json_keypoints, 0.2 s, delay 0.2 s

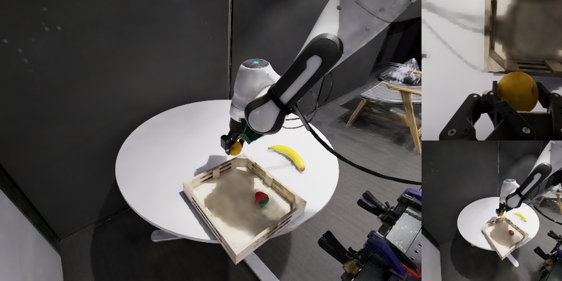R 680 111 103, 22 -2 -97, 0 100 -2, 57. Camera 209 537 588, 68 -46 -57, -58 -81 -4
{"arm": {"points": [652.8, 112.6, 220.4, 679.6, 72.3, 104.0, 679.5, 149.3, 102.8]}}

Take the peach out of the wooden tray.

{"arm": {"points": [731.0, 79.5, 214.6, 756.4, 61.5, 97.2, 755.7, 98.9, 97.2]}}
